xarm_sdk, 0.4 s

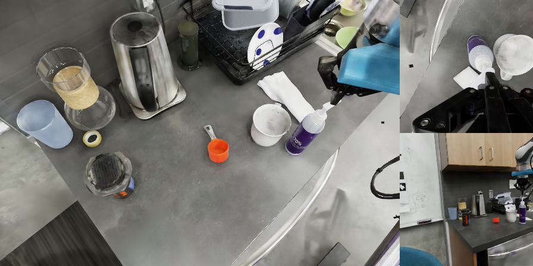R 420 -56 242, 0 0 -100, 85 53 0, 0. Camera 379 322 643, 34 -30 -89, -66 -75 0
arm.set_servo_cartesian([420.1, -55.9, 241.6, -180.0, 0.2, 121.7])
arm.set_gripper_position(0)

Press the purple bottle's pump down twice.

arm.set_servo_cartesian([421.2, -55.4, 219.2, -179.7, 0.1, 121.6])
